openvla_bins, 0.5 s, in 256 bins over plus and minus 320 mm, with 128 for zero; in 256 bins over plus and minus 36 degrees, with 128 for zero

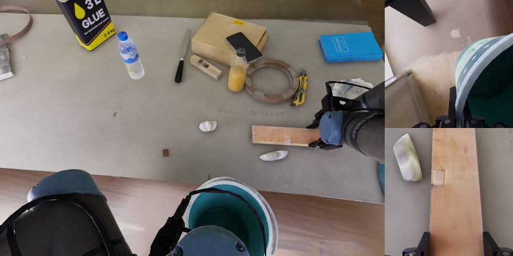R 396 28 795, -34 41 85, 11 -88 47, 60. L 37 279 477, 5 48 87, 45 -79 41, 9. Camera 759, -5 -49 -87

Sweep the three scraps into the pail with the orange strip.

128 129 130 128 128 128 58 145 156 174 128 128 128 0
